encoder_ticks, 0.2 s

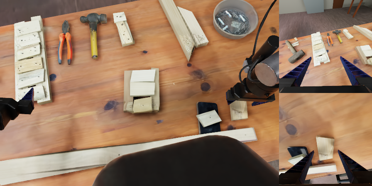R joints -19 -67 22 -96 -67 82 -54, 292 -406 35, 0 0 -100, -27 -96 0, 84. L joints -4 29 22 -127 48 73 101, 446 301 213, 79 -25 -55, -29 -96 2, 103. Camera 129 5 873, 32 -8 -94, -23 -97 0
1829,1287,2298,957,1283,2985,1429,84,2001,2376,2302,608,2595,2876,3194,103

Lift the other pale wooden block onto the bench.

1819,1258,2290,857,1261,3033,1443,85,2001,2376,2302,608,2595,2876,3194,103
